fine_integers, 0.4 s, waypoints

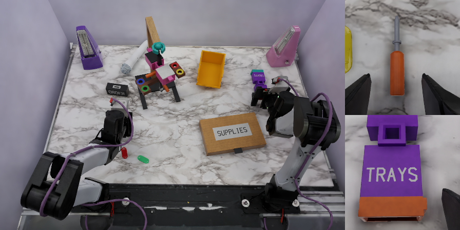R 458 -356 33, 97 -1 -26, -1 -100 0, 84. L 303 247 35, 84 -3 -54, -4 -100 -1, 43. Camera -175 60 936, 50 -1 -87, 0 -100 1
45778,-35571,3292,24886,-26,19059,8367,30262,24681,3492,27420,-657,15083,4305

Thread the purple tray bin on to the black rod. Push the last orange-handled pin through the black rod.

45786,-35579,2098,24684,-202,19361,8398,30719,24602,2607,27189,-601,15373,4322
